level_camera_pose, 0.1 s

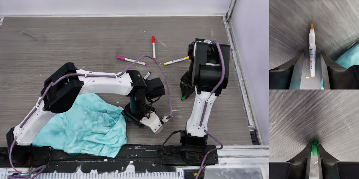R 214 1058 693, 0 100 -1, 75 -1 -66, 13. L -5 1056 583, 8 99 -8, -68 -1 -73, 33. Camera 1070, 0 83 56, 100 0 0
R554764423500600499575499434013 L499764396508599492432499427033

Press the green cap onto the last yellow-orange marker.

R553761425501600504575502434000 L498767396506599491432498427032
